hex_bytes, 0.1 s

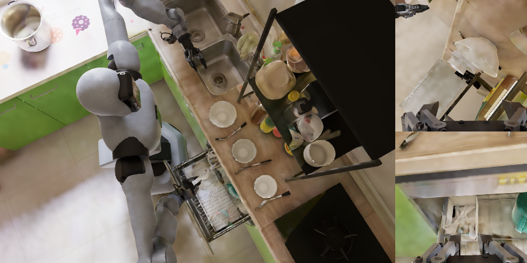R 9 1484 106, 49 73 47, 53 18 -83, 23. L 20 1306 646, 50 21 -84, 57 66 50, 86. Camera 1873, 0 97 24, 100 0 0

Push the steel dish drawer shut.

7A080F7F37EF7E2800BB78008008008008008000AB
